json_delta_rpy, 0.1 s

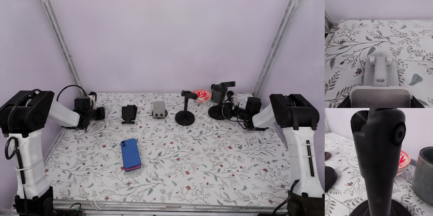R 570 -292 57, 70 69 -16, 70 -71 0, 17. L 528 390 57, 88 4 -48, 3 -100 -1, 65. Camera -174 4 668, 76 3 -64, 2 -100 -2

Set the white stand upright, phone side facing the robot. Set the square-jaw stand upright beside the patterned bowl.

{"right": {"grip": 0.00}, "left": {"position": {"x": 0.2, "y": 0.5, "z": -0.4}, "rotation": {"roll": 0.1, "pitch": 0.1, "yaw": 0.0}, "grip": 0.52}}
